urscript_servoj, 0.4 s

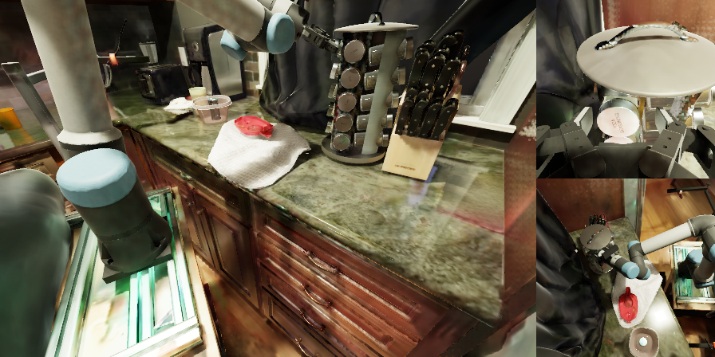R joints -166 -79 105 -163 -138 35, 615 101 292, 65 -61 -46, -68 -73 0, 70. Camera 153 -447 349, 33 75 -57, 90 -43 -4
servoj([-2.8996, -1.3789, 1.8369, -2.8470, -2.4101, 0.6101])
rq_move(45)

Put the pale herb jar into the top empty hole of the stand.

servoj([-2.7051, -1.5086, 1.8476, -2.5453, -2.5398, 0.8442])
rq_move(46)
